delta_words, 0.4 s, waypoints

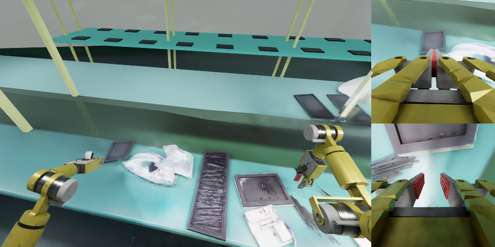R 592 779 433, 5 100 -4, 6 4 100, 33. L -425 668 497, -2 69 73, 100 1 1, 0. Base. Camera 838, 0 65 76, 100 0 0

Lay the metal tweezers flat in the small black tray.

R right 126 down 6 near 54 tipaway 2 cw 33 open 1 L tipaway 0
